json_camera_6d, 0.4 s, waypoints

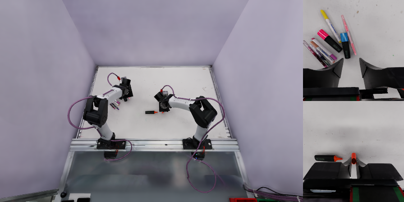R 91 76 1039, -2 14 99, 100 0 2, 15. L -206 -41 1065, -13 -5 99, 97 -23 12, 54. Camera 975, -1 -48 -88
{"right": {"position": [0.091, 0.076, 1.039], "rotation": [0.001, -0.991, 0.137, 1.000, 0.003, 0.021], "gripper": 0.015}, "left": {"position": [-0.206, -0.041, 1.065], "rotation": [-0.224, -0.972, -0.078, 0.965, -0.232, 0.120], "gripper": 0.054}}

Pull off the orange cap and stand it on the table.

{"right": {"position": [0.102, 0.088, 1.043], "rotation": [-0.002, -0.985, 0.173, 1.000, -0.004, -0.014], "gripper": 0.000}, "left": {"position": [-0.222, -0.049, 1.072], "rotation": [-0.335, -0.921, -0.199, 0.923, -0.363, 0.130], "gripper": 0.055}}
